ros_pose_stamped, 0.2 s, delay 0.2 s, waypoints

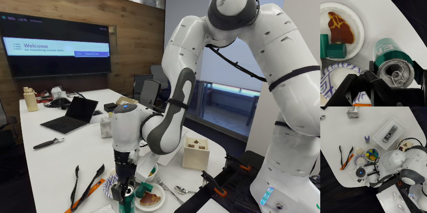R 363 362 139, 0 2 -100, -48 88 2, 62. Camera -34 567 641, 71 -63 -33, -66 -75 3
pose: {position: {x: 0.3628, y: 0.3616, z: 0.1387}, orientation: {x: -0.248, y: 0.969, z: 0.012, w: 0.001}}
gripper: {position: 0.0620}

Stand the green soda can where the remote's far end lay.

pose: {position: {x: 0.3583, y: 0.3291, z: 0.2320}, orientation: {x: -0.253, y: 0.968, z: -0.001, w: 0.001}}
gripper: {position: 0.0225}
